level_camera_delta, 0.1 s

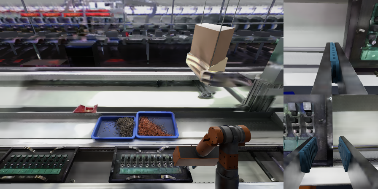R 201 570 334, 0 96 27, 100 0 1, 34. L -700 579 349, 0 100 -1, 100 0 2, 0. Base. Camera 607, 0 53 85, 100 0 0

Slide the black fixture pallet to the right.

R501502502500500500499 L500501502500500500500
